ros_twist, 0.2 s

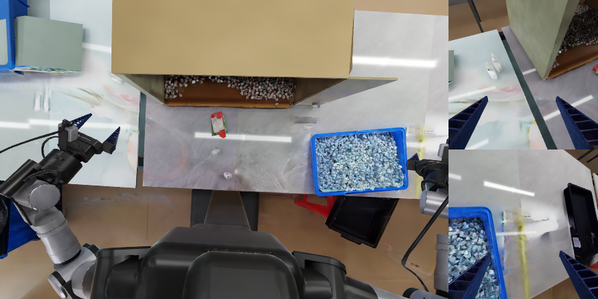R 296 -739 182, 51 -49 -71, -5 -84 54, 103. L 350 415 211, 77 -30 -56, -38 -93 -1, 103. Camera 303 7 936, -3 0 -100, 6 -100 0

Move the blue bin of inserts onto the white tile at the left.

right_twist: {linear: {x: -0.075, y: 0.024, z: -0.090}, angular: {x: 0.26, y: 0.42, z: 0.05}}
right_gripper: {position: 0.103}
left_twist: {linear: {x: 0.000, y: 0.000, z: 0.000}, angular: {x: 0.00, y: 0.00, z: 0.00}}
left_gripper: {position: 0.103}
